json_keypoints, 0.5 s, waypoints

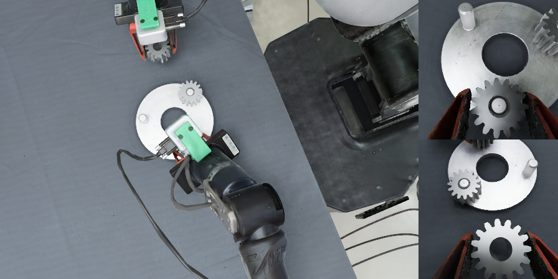R 265 -146 69, 12 62 -77, 98 -19 0, 42. L 278 24 30, 18 -61 -77, -96 -29 0, 42. Camera 294 153 823, -6 -16 -99, -93 38 0
{"right": {"points": [250.1, -220.7, 162.1, 234.6, -139.9, 69.5, 294.9, -151.9, 69.4]}, "left": {"points": [255.8, 97.4, 122.5, 248.3, 15.0, 30.2, 307.3, 32.9, 30.0]}}

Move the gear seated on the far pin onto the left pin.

{"right": {"points": [251.2, -220.7, 162.1, 242.6, -141.3, 69.8, 287.0, -150.0, 69.2]}, "left": {"points": [255.4, 97.4, 120.4, 237.8, 11.8, 28.3, 316.8, 35.7, 28.0]}}
